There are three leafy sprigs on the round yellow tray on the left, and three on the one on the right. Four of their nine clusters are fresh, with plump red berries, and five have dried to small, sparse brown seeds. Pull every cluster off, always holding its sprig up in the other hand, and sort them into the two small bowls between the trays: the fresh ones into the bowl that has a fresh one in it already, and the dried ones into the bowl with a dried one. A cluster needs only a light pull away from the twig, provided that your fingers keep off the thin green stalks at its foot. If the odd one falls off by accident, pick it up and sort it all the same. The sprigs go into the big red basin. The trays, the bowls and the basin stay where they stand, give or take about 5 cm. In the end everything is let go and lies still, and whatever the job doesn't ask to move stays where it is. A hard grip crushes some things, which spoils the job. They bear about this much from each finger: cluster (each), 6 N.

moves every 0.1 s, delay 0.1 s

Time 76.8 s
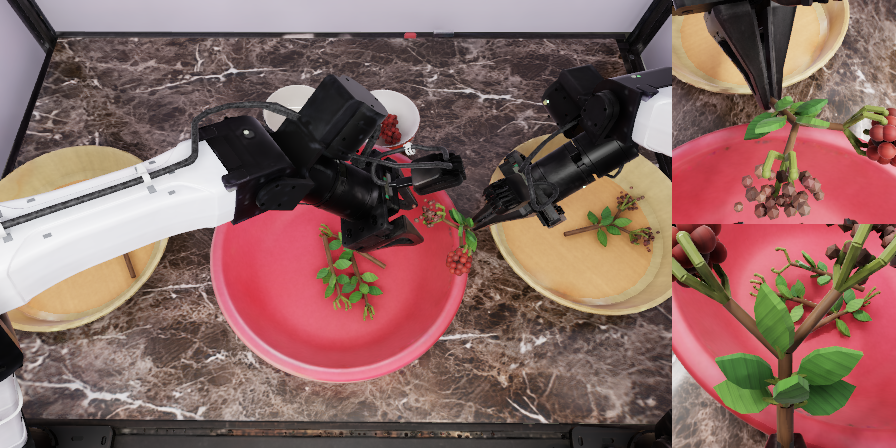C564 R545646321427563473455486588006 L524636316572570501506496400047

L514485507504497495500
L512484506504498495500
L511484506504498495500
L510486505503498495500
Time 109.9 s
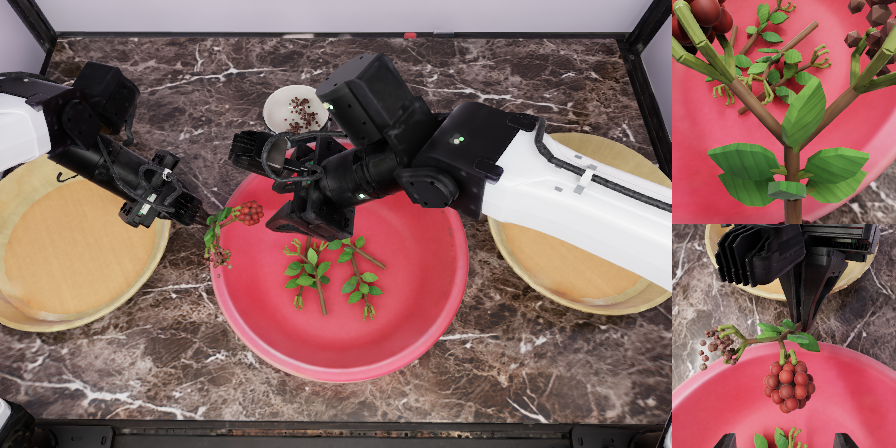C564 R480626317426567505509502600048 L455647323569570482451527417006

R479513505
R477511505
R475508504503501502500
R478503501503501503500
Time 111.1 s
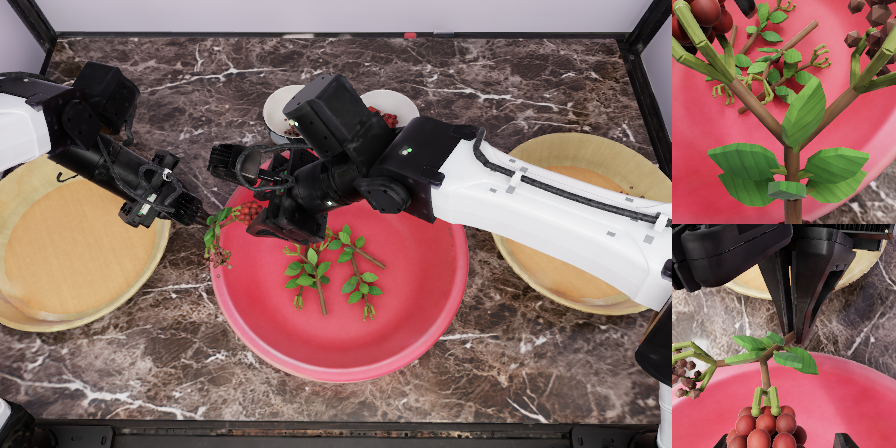C564 R473634320426567506510502599048 L455648323569570482451527417006

R496496499
R499498500501501501483
R500499501500501500483
R501499501500500500488
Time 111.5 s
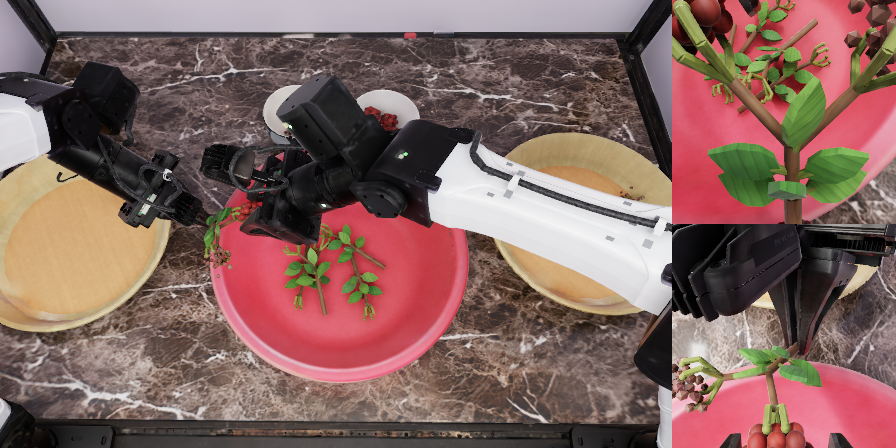C564 R471634319425566506510501599032 L455648324569570482452527417006

R502499502
R502499502
R501499502
R501499502
R501499502
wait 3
R500495500
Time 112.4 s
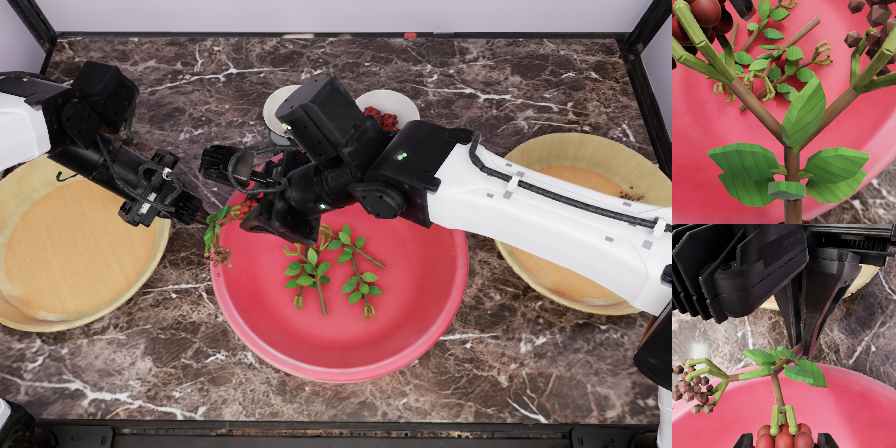C564 R471634319426567506510502599032 L455648324569570482452527417006

R501491500
R502486500
R503482501
R507478501 L499502500
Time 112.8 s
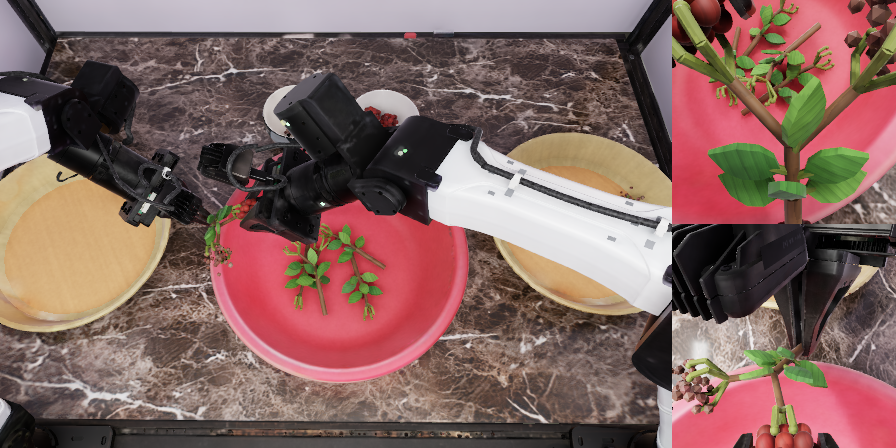C564 R472632319427568506510502599032 L456647324570569482452527417006

R510475502 L499503500
R520472503502500503500 L499503500
R530470502
R542480518499508500500 L500500499496497500495
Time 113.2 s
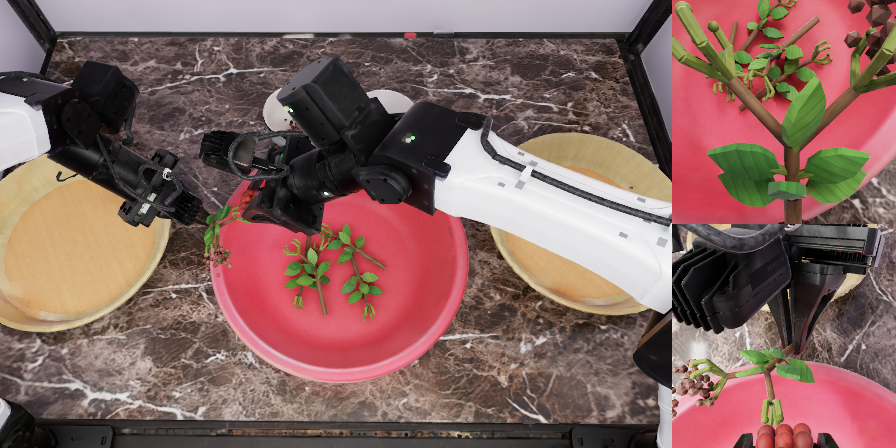C564 R474627321426567509512501599032 L455648324569571483451527417006

R550493534497516497500 L499499498493494501495
R552512553495525494500 L495498498486488503495
R554529566492533490500 L492498498480482504495
R554536571491537489500 L489497498473476506495
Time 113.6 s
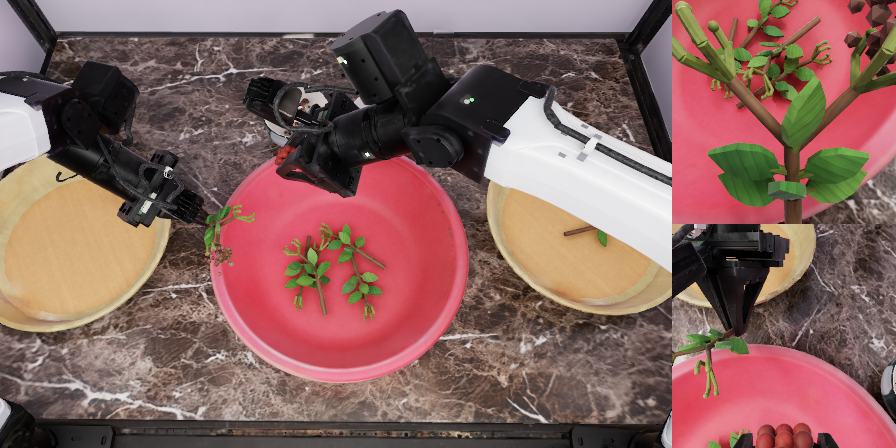C564 R486622334428566521527500596032 L455648323568571482454522414006

R552541574490539489500 L487496499469472507495
R548540577491539490500 L487496500469472507495
R546535579493540492500 L488495500471473507495
R542535570494536492500 L490495499476478506495
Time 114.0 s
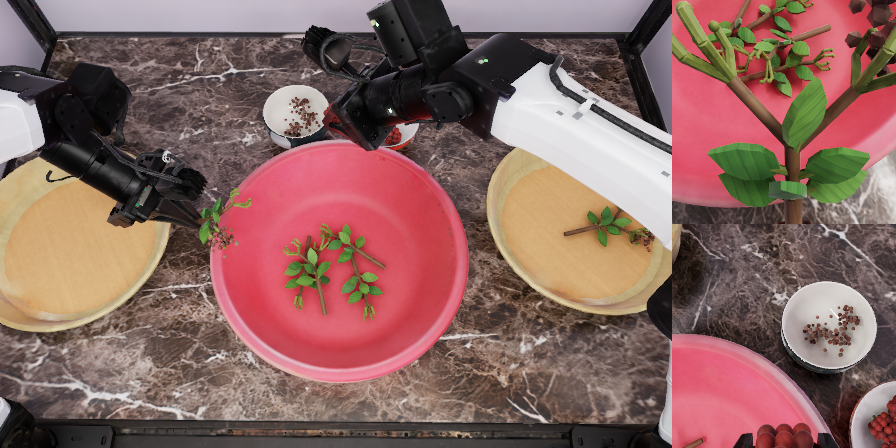C564 R501632361446573542563502577032 L451648323567571479477493403006

R538538559493533492500 L492495499480481505495
R527545537491524491500 L494496500484485504495
R518551521489517491500 L495497501486487503495
R510552506489510491500 L496497502490491502495
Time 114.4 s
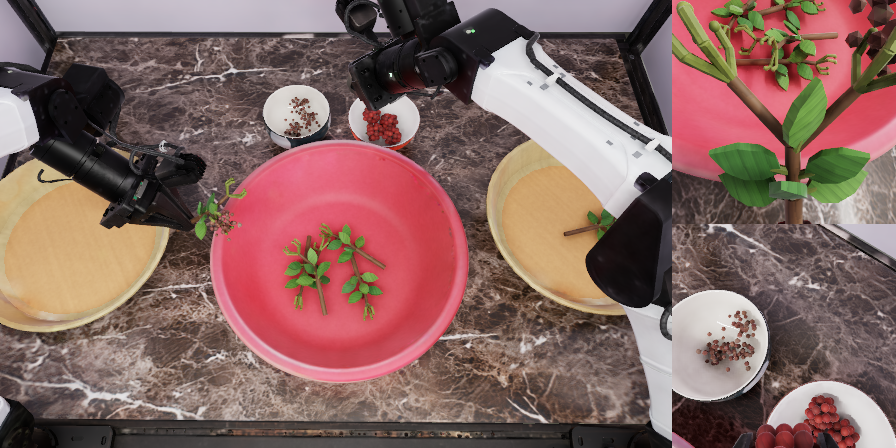C564 R508639377461576552580501560032 L449647322567571477490478403006

R507550500489506492500 L497497503494493501495
R506541494490504492500 L498496503496495500495
R508534491491503492500 L498496503498496499495
R508523491493502494500 L498496503498497499495
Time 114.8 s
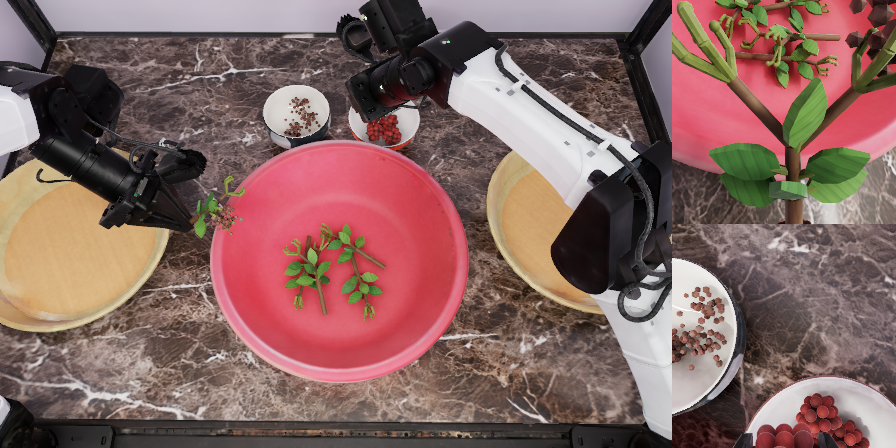C564 R509652379469583547584501555032 L449648322567571476495472404006

R507515491494502495500 L498496503499497499495
R505511493496501496500 L499496503
R505510494496501497500 L501497502
R505512494497501497500 L501497501
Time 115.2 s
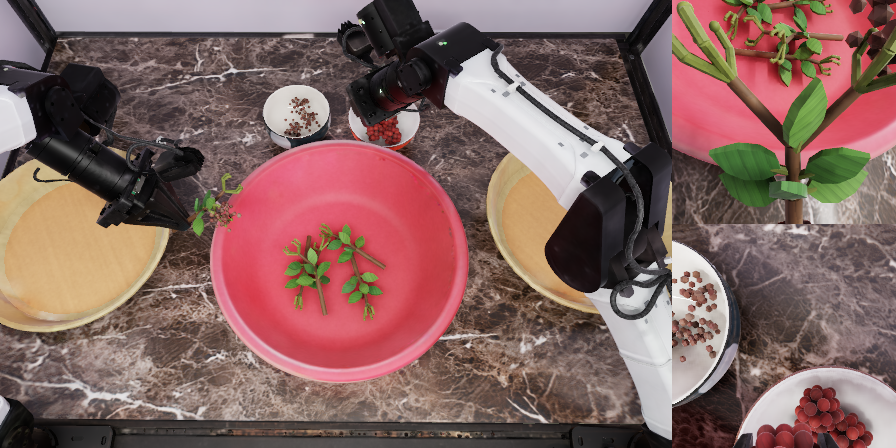C564 R510653379470584545584501555032 L448647322567571477498471404006

R505512494496501497500 L501497501
R505512495497501497500 L502497500
R504511495497501497500 L502497500
R503510496498501498500 L502498500
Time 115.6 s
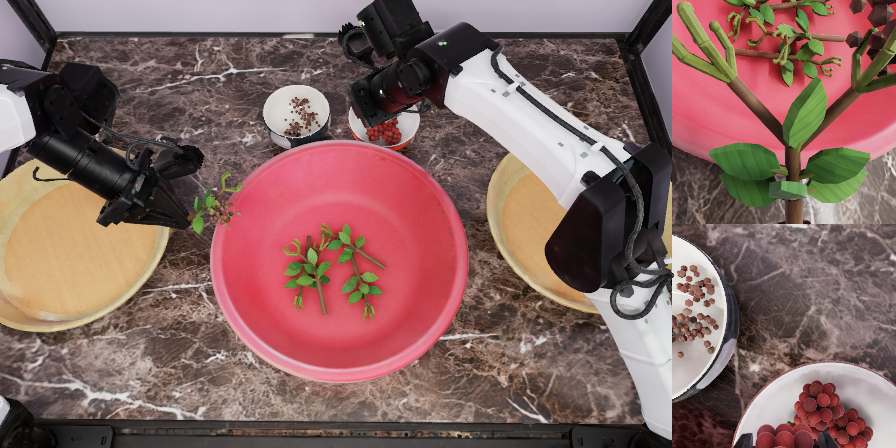C564 R510654378471585544584501554032 L448647322567571477498471404006

R502507497 L501498500
R500505498 L501498500
R498498500
R498496501
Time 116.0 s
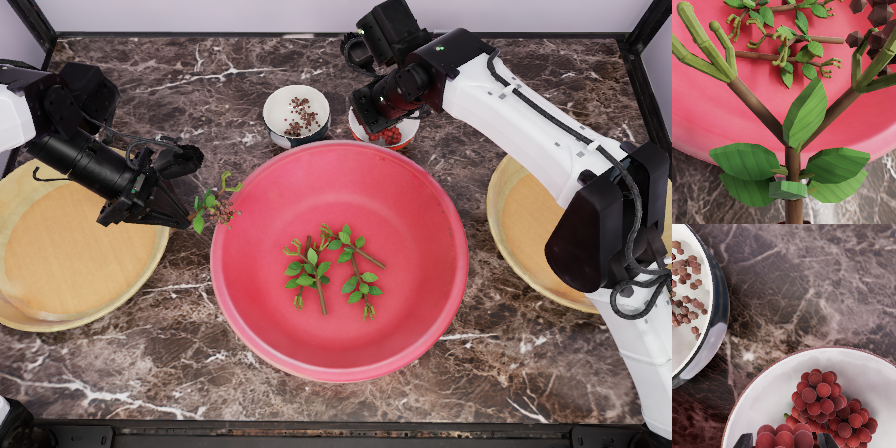C564 R511657377473587542585500553032 L448647322567570477498471404006

R498496501
R497496501
R498496501
R498496501
R498496501
R498496501
R498497501
R498497501
R499497501
R499497500
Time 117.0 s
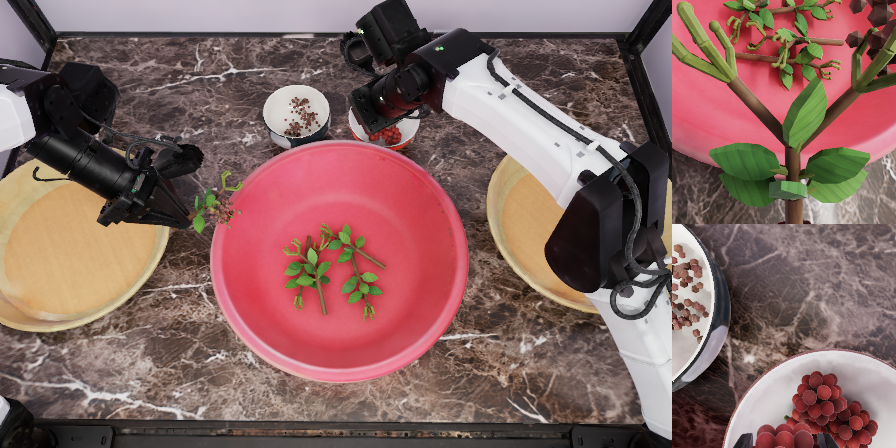C564 R511657377473586543585500553032 L448647322568570477498471404006

R500498500
R500498500
R500497500500500500507
R500498500500499500507
R501489499500500500505
R502481497
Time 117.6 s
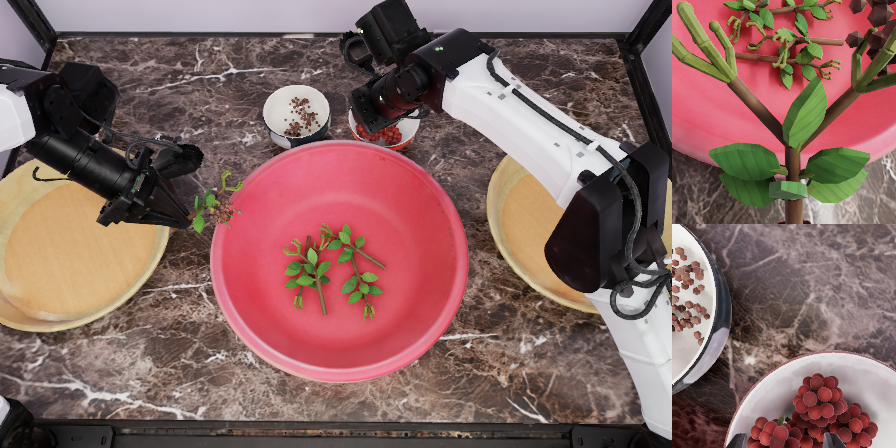C564 R511657377473586543585500553038 L448647322568570477498471404006

R496459487502495502500
R490442477504489504500
R478439452505483506500
R468437432507478509500
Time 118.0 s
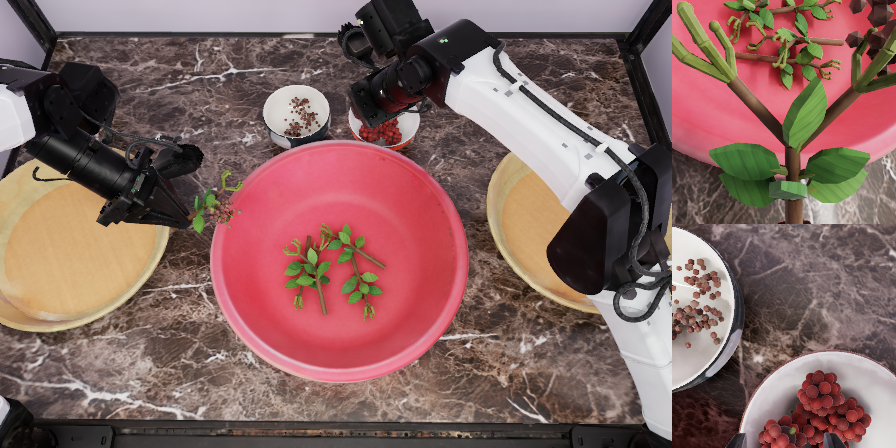C564 R510650375471585544583500556038 L448647322568570477498471404006

R460447416508476511505
R451455416511475513500
R450464422511477514505 L504500500
R452471426510478514500 L507500500
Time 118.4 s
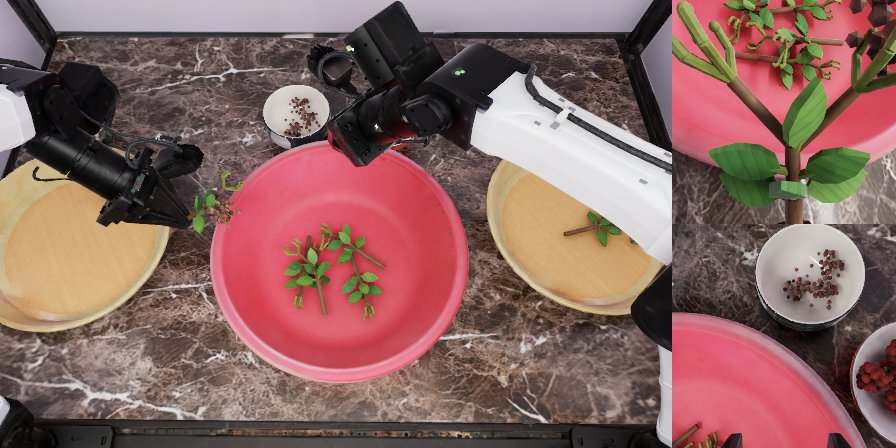C564 R499635348456581540569501573042 L448647322568570477498471404006

R458474434509481513500 L514500500
R462474439509482512500 L520500501
R469474453508486511500 L524500501
R476477464507488509500 L524500502
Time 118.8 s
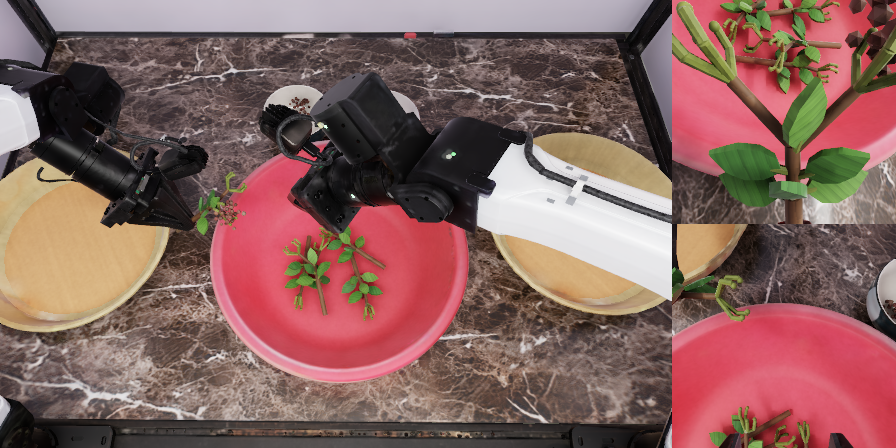C564 R486630323441573535552501586043 L452647321567570476497469405006

R482482475505491508500 L519500504
R487486480504493506500 L515500505
R492490487503495504500 L511500505
R495491492502496503500 L508500505
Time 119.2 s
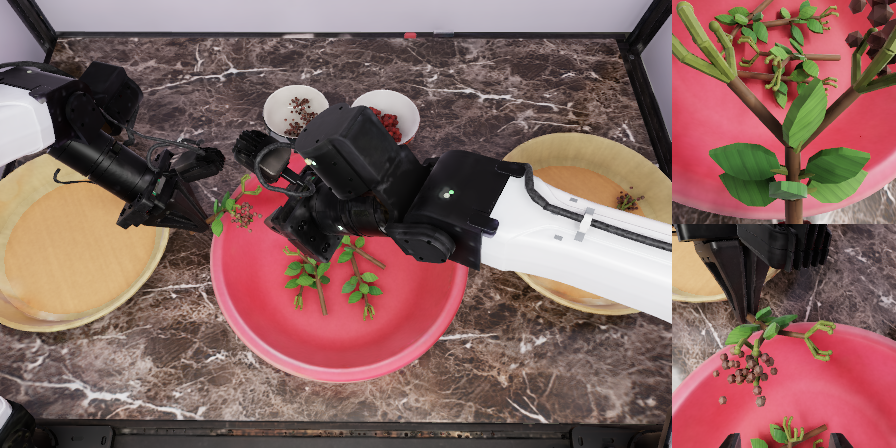C564 R481627317436569533546501589043 L455647321567570476498469405006

R498491497502497503500 L507500504
R499492499502498503500 L506500504
R500492499502498502500 L506500503
R500492499502498502500 L504500502
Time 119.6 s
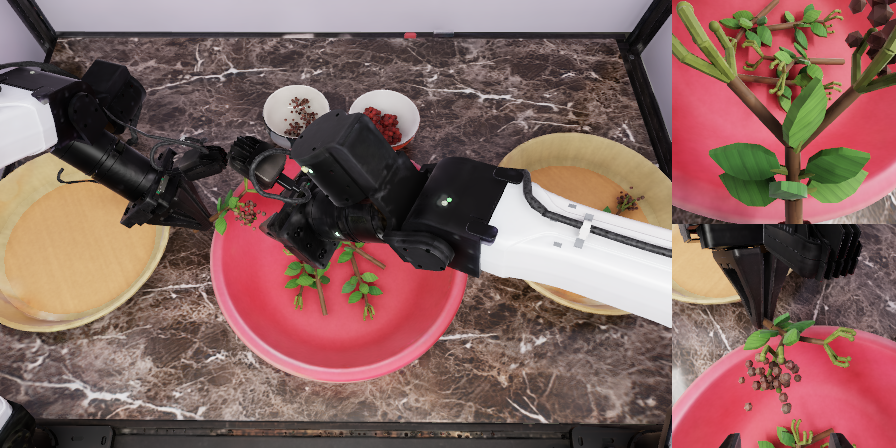C564 R481627316435568533545500589043 L456647322567570477499470405006

R500493499 L502500501
R499495499
hold
hold
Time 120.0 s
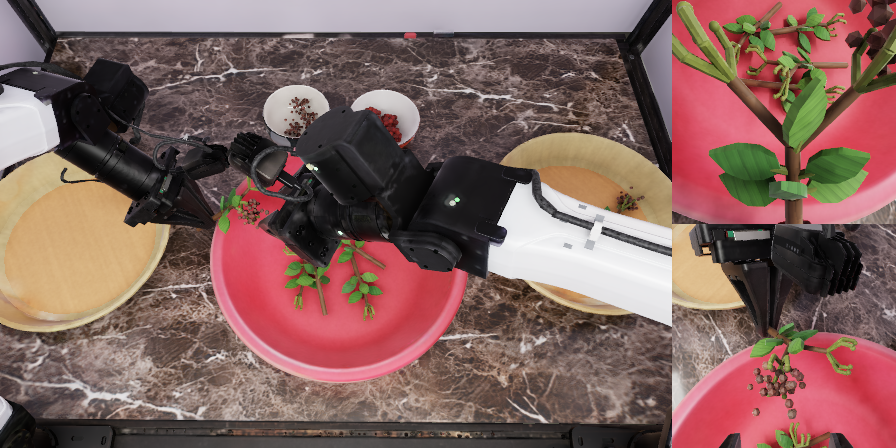C564 R480624316433566534544499590043 L457647322568570478499471404006

R500503500
R500503500
R500503500
R500502500
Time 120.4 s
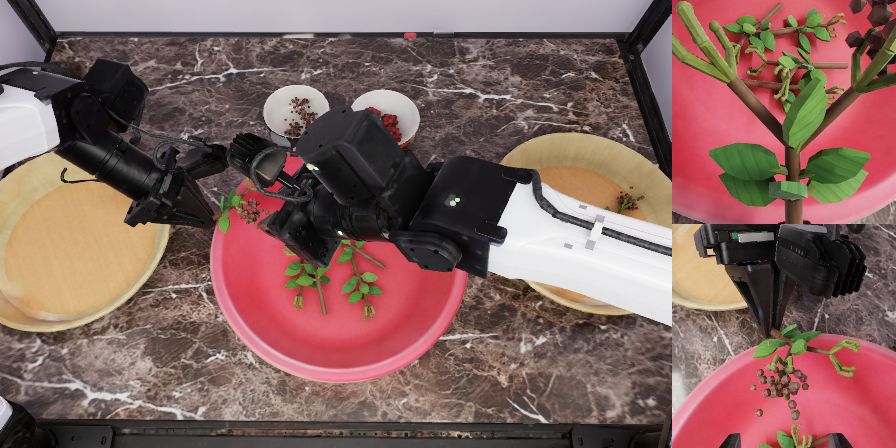C564 R480624315432566533544500590043 L457647322568570478499471404006

R500502501
R500502501
R500502501
R500502501
R500502501
R500502501
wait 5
R496506501499500500506
R492510502499500500506
R486515504
R481520506
R478519508
